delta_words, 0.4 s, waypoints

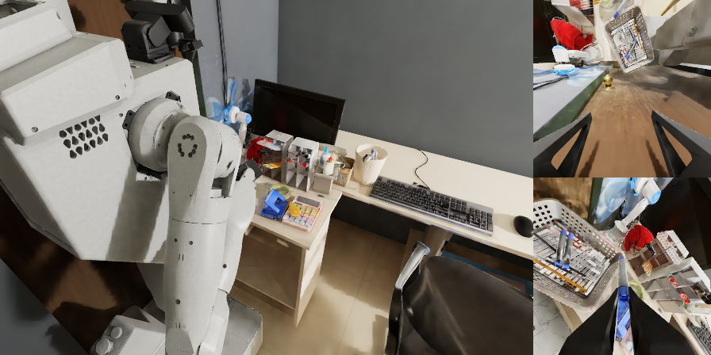R -70 652 851, 0 55 84, 81 -49 32, 15. L -305 343 1051, 2 100 -2, -49 -1 -87, 89. Camera 832, 0 62 78, 100 0 0

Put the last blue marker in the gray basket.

R left 34 down 41 away 36 tipnear 4 ccw 1 tipleft 11 close 15
